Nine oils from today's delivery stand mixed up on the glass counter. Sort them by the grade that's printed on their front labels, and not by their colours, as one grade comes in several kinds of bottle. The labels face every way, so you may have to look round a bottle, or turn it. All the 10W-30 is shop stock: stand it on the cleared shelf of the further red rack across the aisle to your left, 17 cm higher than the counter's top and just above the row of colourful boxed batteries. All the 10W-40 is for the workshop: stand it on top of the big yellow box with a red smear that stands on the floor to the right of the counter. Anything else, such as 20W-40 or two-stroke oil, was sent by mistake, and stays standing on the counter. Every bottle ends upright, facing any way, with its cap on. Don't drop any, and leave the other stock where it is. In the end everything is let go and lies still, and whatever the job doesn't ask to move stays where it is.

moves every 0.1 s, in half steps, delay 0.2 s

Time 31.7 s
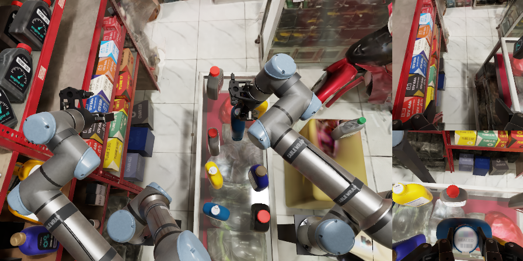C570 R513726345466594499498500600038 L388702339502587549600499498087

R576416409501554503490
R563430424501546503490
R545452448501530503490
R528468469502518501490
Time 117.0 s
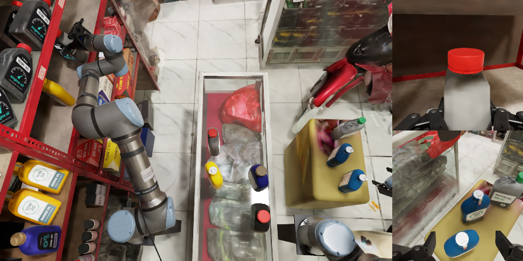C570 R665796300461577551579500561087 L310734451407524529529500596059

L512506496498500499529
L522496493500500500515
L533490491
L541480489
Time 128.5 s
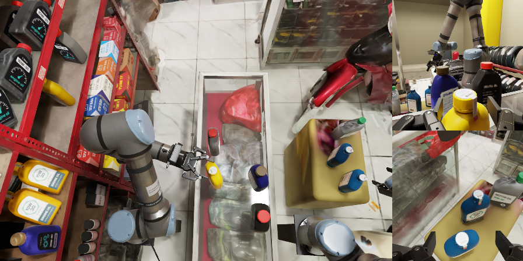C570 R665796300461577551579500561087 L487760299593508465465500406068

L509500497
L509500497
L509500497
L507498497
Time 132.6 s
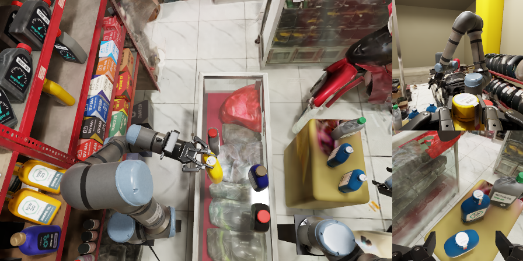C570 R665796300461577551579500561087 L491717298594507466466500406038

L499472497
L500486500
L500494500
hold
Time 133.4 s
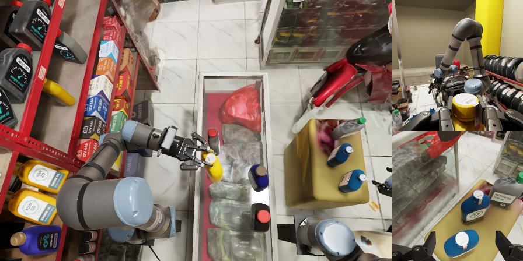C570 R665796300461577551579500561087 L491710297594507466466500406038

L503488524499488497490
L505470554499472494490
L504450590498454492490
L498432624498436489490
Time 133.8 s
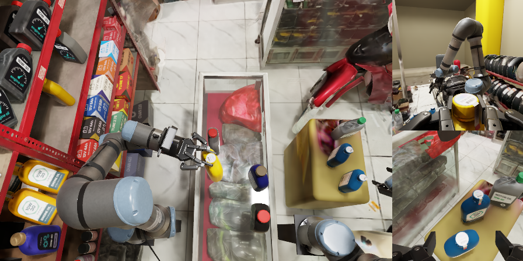C570 R665796300461577551579500561087 L491709299595507468468500405038

L483422657498420489490
L461418683498406489490
L432424700498394492490
L402434706499388494490
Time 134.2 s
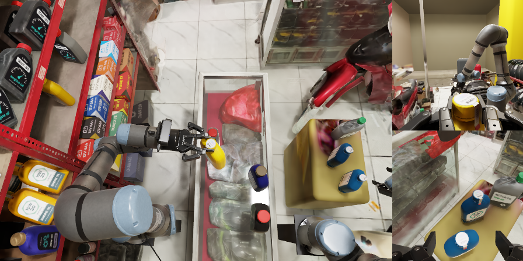C570 R665796300461577551579500561087 L490701314600502495495500400038

L371450702498384499490
L346466688496386502490
L330482665496390507490
L325496638493398510490
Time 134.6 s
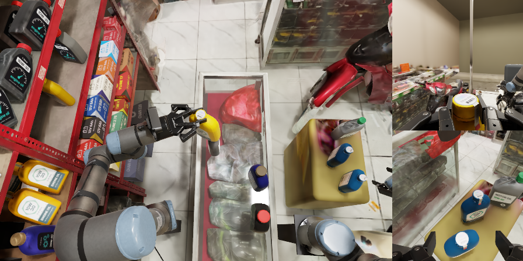C570 R665796300461577551579500561087 L479693339591500541541499409038

L332506609493410510490
L353512579493426510490
L388514552494446508490
L425510529497466505490
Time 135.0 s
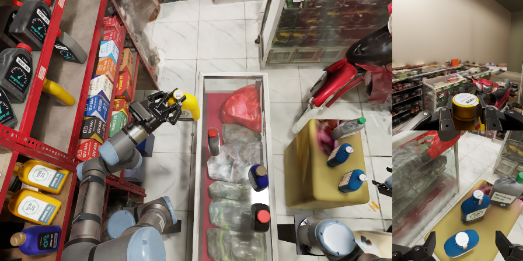C570 R665796300461577551579500561087 L458693356567504574574499433038

L456506516498480503490
L478502507499490502490
L489500502
L494500501
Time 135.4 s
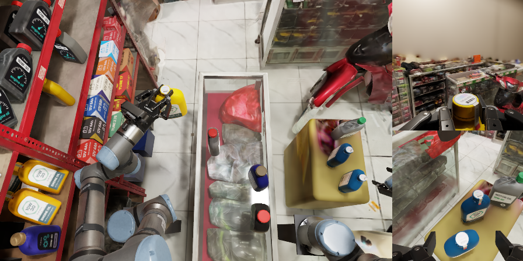C570 R665796300461577551579500561087 L450694360556507583583500444038

hold
hold
hold
L499500502
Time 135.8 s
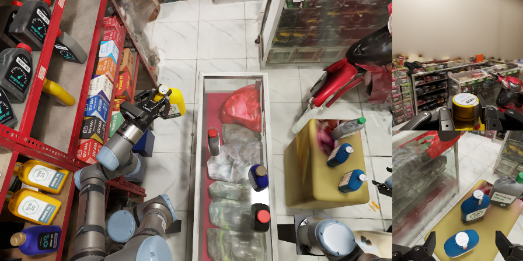C570 R665796300461577551579500561087 L449694360555507583584500445038

L492498512498496499490
L480498525498490499490
L463496545496484499490
L447492563494478498490
L429490580492472497490
L412490598492466497490
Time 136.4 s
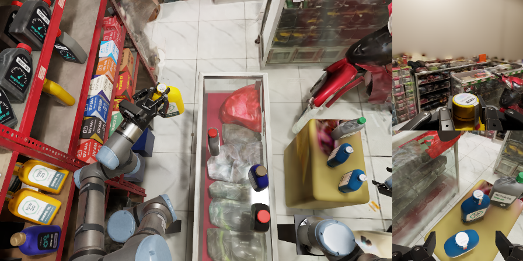C570 R665796300461577551579500561087 L446694363551508586586499449038

L396492611491458496490
L380492624491452496490
L366494631489448498490
L352496637488442497490
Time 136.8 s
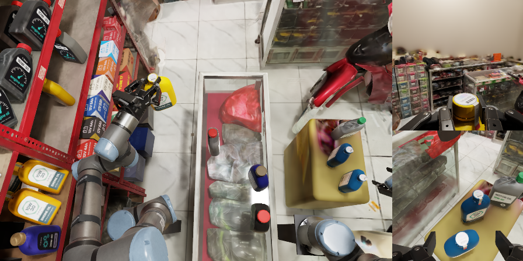C570 R665796300461577551579500561087 L435693375537511592593497463038

L341500639488438497490
L331504637488434497490
L324506635489432498490
L319510629489428498490
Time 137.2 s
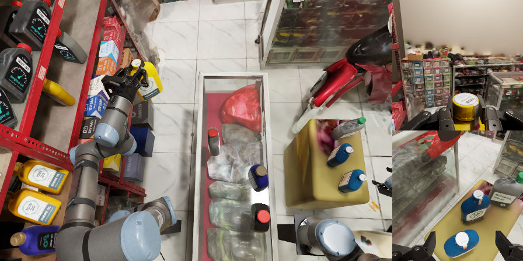C570 R665796300461577551579500561087 L416693392514515598599494487038

L317514620491426499490
L318516609491424499490
L321520597493422500490
L328522584494422501490
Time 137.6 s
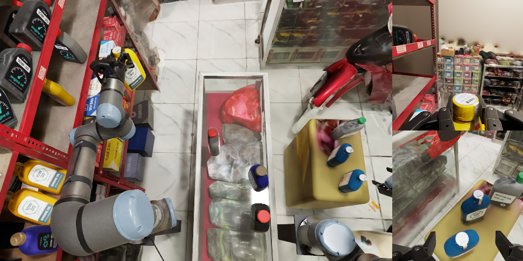C570 R665796300461577551579500561087 L394694407484520597598493518038

L336522571496420502490
L348524557497420505490
L360524543498422506490
L374526529500422507490
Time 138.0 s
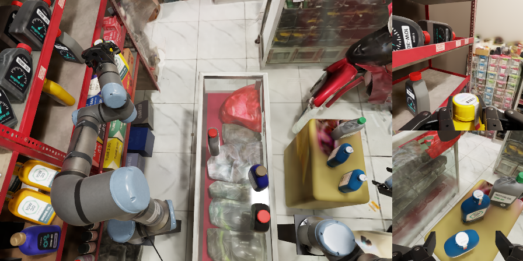C570 R665796300461577551579500561087 L373697417453522586587495549038

L390526517499424509490
L406524507500428510490
L422524498502430511490
L439522490502434511490
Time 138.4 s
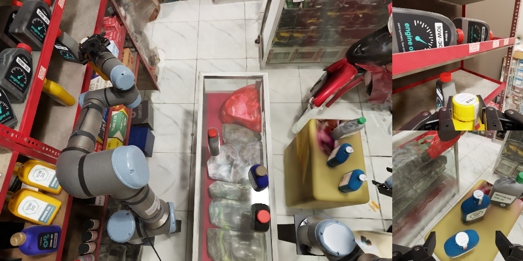C570 R665796300461577551579500561087 L357700420428520566567498574038

L454522483504436512490
L467520478504442512490
L478518475504446512490
L488516475504450512490
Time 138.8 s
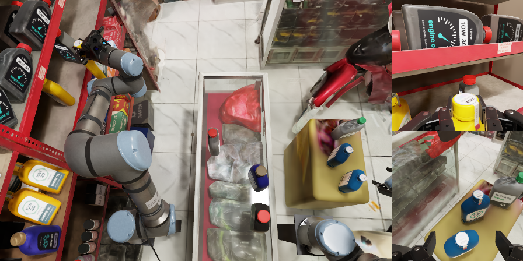C570 R665796300461577551579500561087 L350702418411516543544500590038

L497516476504456512490
L501514477502462511490
L506512480502468511490
L507510483502476508490
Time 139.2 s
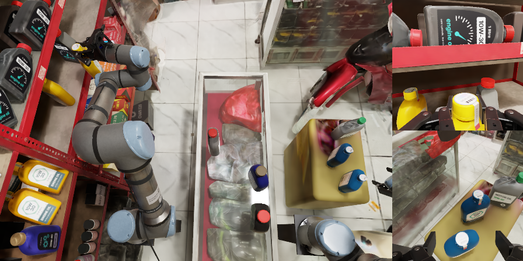C570 R665796300461577551579500561087 L348704415404511525525500597038

L508508488501482506490
L507506493501490503490
L507504497502494501490
L504502501
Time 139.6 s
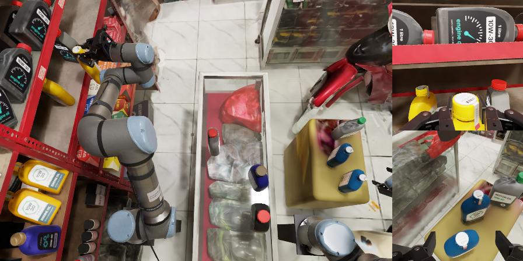C570 R665796300461577551579500561087 L348705413401507515515500599038

L503502502
hold
hold
hold
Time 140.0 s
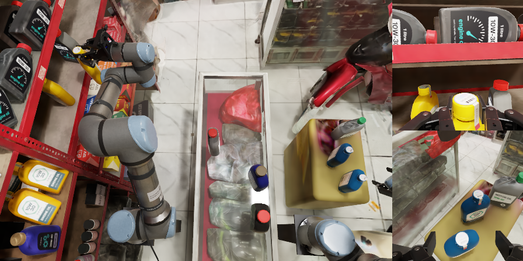C570 R665796300461577551579500561087 L348705413401507514514500599038

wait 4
L487500501
L476500503
L473500504
L463500504
L459500504
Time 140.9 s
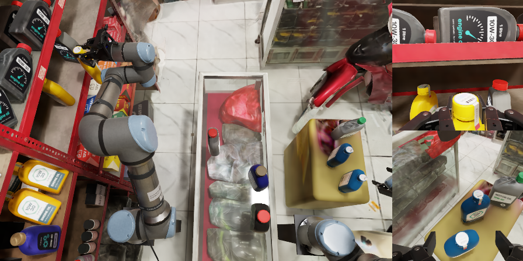C570 R665796300461577551579500561087 L348705413401507514514500599038

L462500503
L459500504
L456500504
L461500505
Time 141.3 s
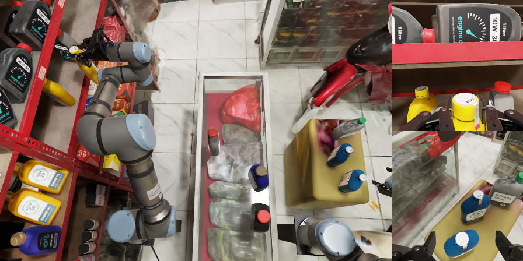C570 R665796300461577551579500561087 L343705414401507514514500599038

L458500505
L458500505
L461500505
L459500504
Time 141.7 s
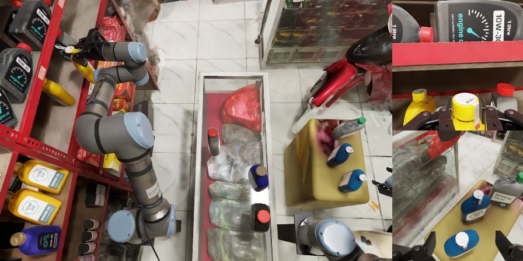C570 R665796300461577551579500561087 L339705415401507514514500599038

L458500505
L461500505
L458500505
L456500504
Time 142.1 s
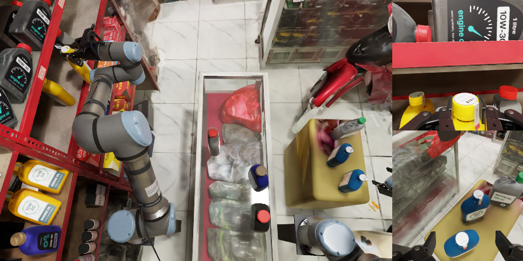C570 R665796300461577551579500561087 L334705415401507514514500599038

L461500505
L459500504
L458498505
L461498505
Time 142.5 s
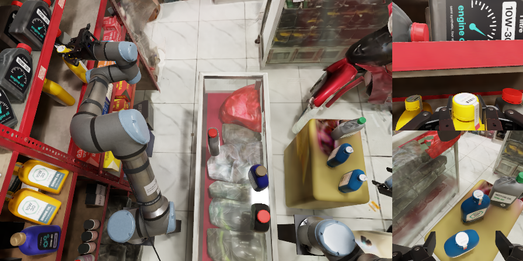C570 R665796300461577551579500561087 L329705416401507514514500599038

L458498505
L456500504
L461500505
L459500504
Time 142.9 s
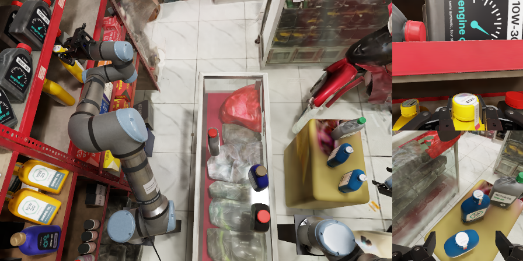C570 R665796300461577551579500561087 L325705416401507514514500599038

L458500505
L461500505
L458502505
L458504505
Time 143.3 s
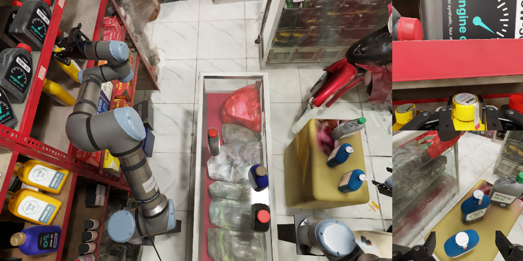C570 R665796300461577551579500561087 L321705417401507514514500599038

L462506503
L463512504
L464520503
L469520503
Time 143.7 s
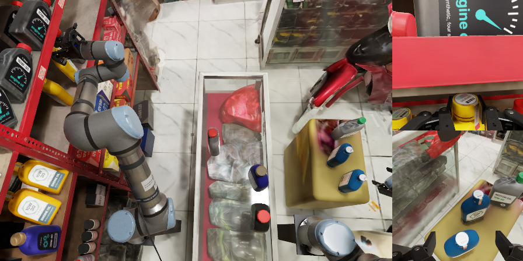C570 R665796300461577551579500561087 L316706418401507514514500599038

L472524503
L473526504
L474526502
L480522501
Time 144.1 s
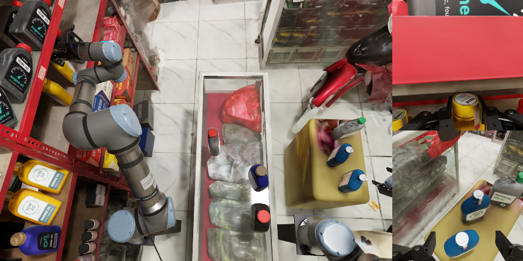C570 R665796300461577551579500561087 L312709418401507514514500599038

L482520502
L483520500
L483520500
L483518500
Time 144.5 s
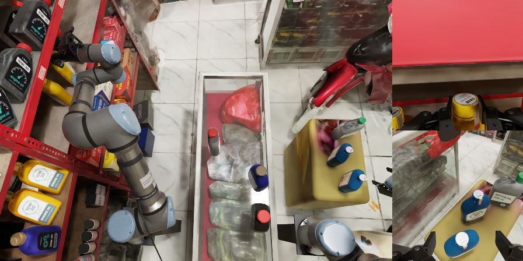C570 R665796300461577551579500561087 L310711419401507514514500599038

L484518502
L486516500
L487516501
L487514501
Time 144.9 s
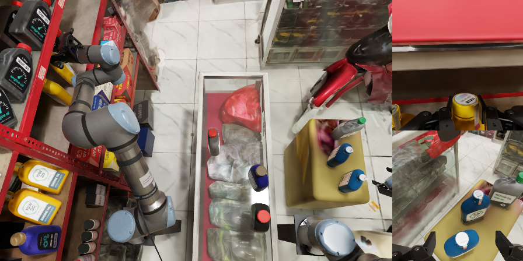C570 R665796300461577551579500561087 L308714419401507514514500599038

L488512499
L490512500
L490510500
L491510499
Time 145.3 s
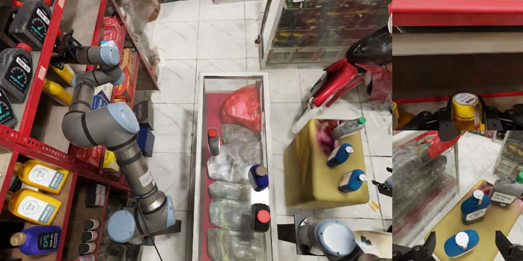C570 R665796300461577551579500561087 L307715419401507514514500599038

L493508500
L493508500
L493508500
L494508498
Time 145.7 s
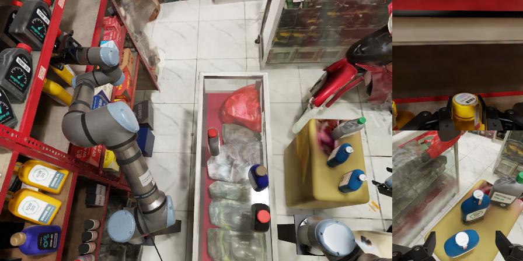C570 R665796300461577551579500561087 L307716419401507514514500599038

L496508499
L496508499
L496508499
L496508499
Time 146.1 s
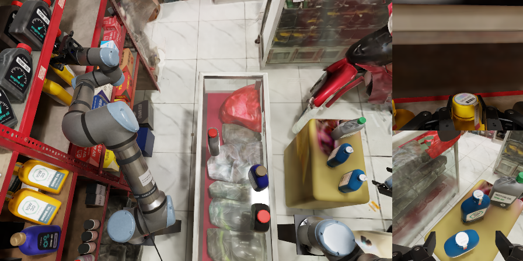C570 R665796300461577551579500561087 L306717419401507514514500599038

L496508499
L496510499
L497508498
L497506498
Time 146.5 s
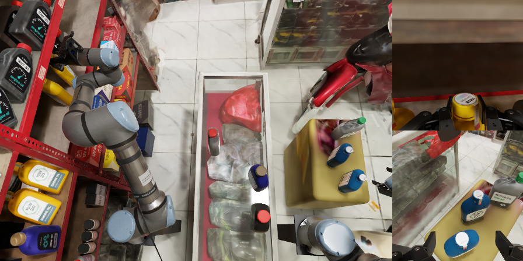C570 R665796300461577551579500561087 L306718419401507514514500599038

L497506498
L497506498
L498506499
L498506499
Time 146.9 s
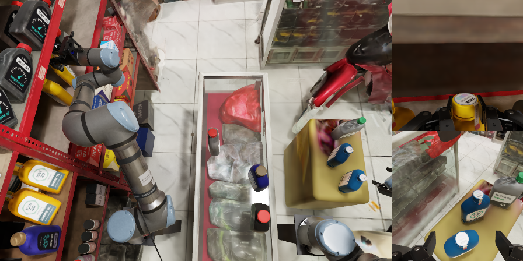C570 R665796300461577551579500561087 L306718419401507514514499599038

L497506501
L497506501
L497506501
L498506499497500501540
L500506500497500501540
L500506500497500501540
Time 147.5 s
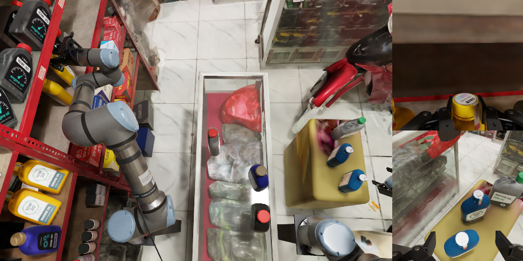C570 R665796300461577551579500561087 L306718419401507514514499599038

L502506501498500499540
L513504499498500499540
L525500495500500500534
L525498495500500500519
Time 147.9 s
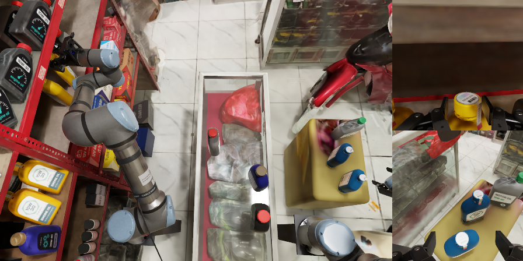C570 R665796300461577551579500561087 L306719419401507514514500599068

L535494495500500500509
L538492494500500500510
L538492494500500500505
L542492495
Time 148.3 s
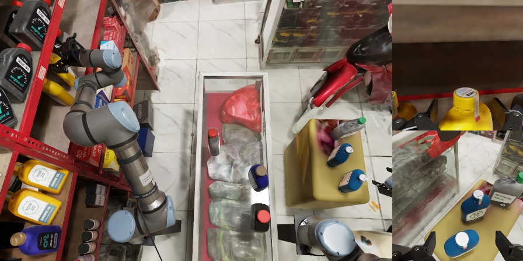C570 R665796300461577551579500561087 L309720419401507514514501599088

L545492494
L542492495
L543492493
L545492494
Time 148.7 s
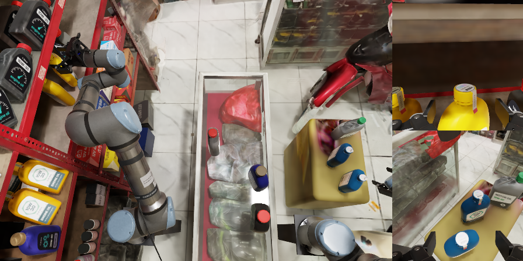C570 R665796300461577551579500561087 L314719418401507514514501599087

L542492495
L543492493
L546492493
L542494495
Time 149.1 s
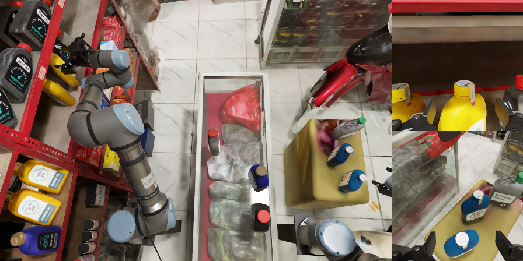C570 R665796300461577551579500561087 L318719417401507514514501599087

L543488490502504501500
L541482486502510501500
L540478484502514501500
L537476484502514501500
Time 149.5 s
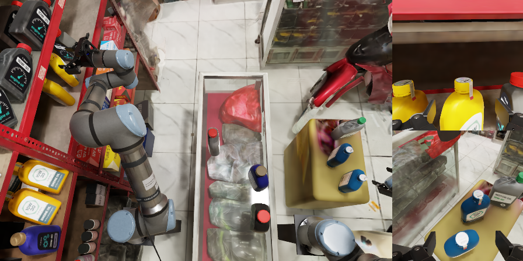C570 R665796300461577551579500561087 L323719416401507515515501599087

L550462473502528501500
L559450463502540501500
L571438452502552501500
L581430444502560501500
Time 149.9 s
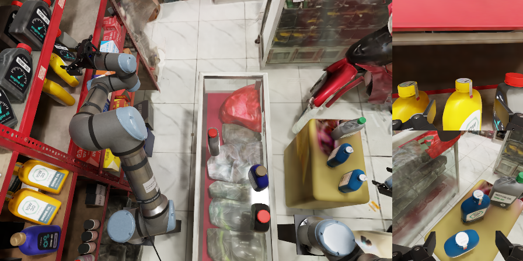C570 R665796300461577551579500561087 L328716414403507523523501597087

L585426439502564501500
L587424436502566501500
L588422434502568501500
L589422432502568501500
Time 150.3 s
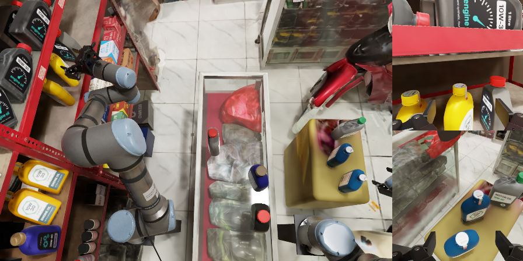C570 R665796300461577551579500561087 L337708408412507546547500588087

L588424434502568501500
L587428436502566501500
L577438443502556501500
L566448453500548500500
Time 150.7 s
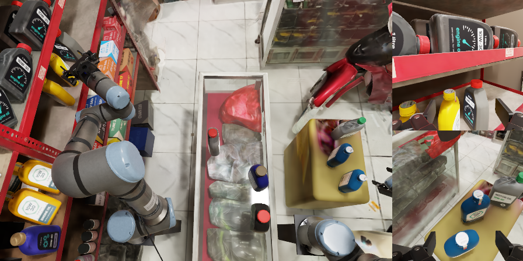C570 R665796300461577551579500561087 L347699400428506569570500572087

L547464466500532500500
L529478479500520500500
L516488487500510500500
L507492493
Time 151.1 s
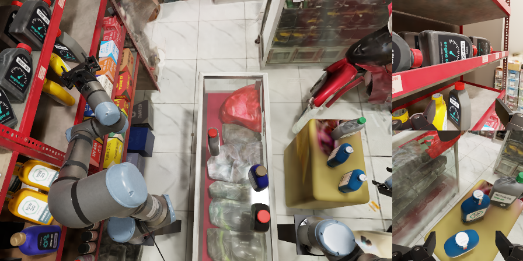C570 R665796300461577551579500561087 L355693395442506581582500558087

L503496495
L501496498
hold
hold
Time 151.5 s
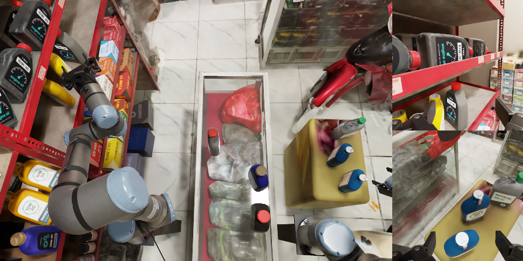C570 R665796300461577551579500561087 L355693394444506583583500556087

hold
L503502499500502500500
L516510498500508500500
L532522495500518500500
L554536491500530500500
L579550483500540500500
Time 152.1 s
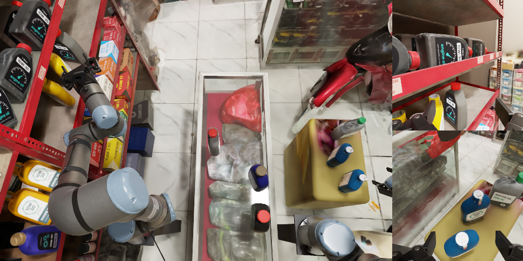C570 R665796300461577551579500561087 L356693394445506583583500555087

L604562474500550500500
L628570461500558500500
L652574446500566500500
L670576431502570501500
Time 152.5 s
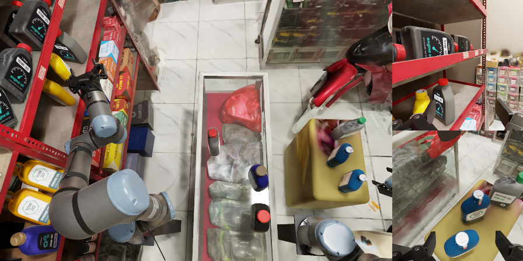C570 R665796300461577551579500561087 L366699392461506592592500539087

L682576416502572501500
L690572404503570499500
L689566396503568499500
L680560395503562499500
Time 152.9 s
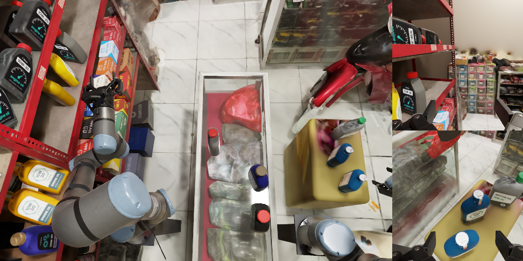C570 R665796300461577551579500561087 L387708384489506599599500511087

L662550399503556499500
L635540410502546501500
L602528431502534501500
L565518454502522501500
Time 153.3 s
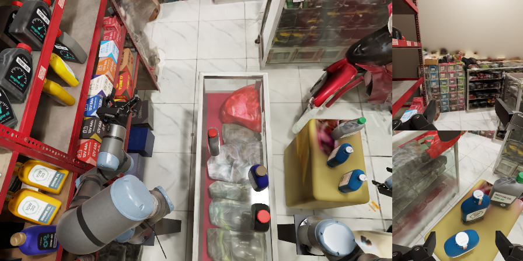C570 R665796300461577551579500561087 L407715372514505599599500486087

L538510472500512500500
L519506486500506500500
L509504494
L504502498
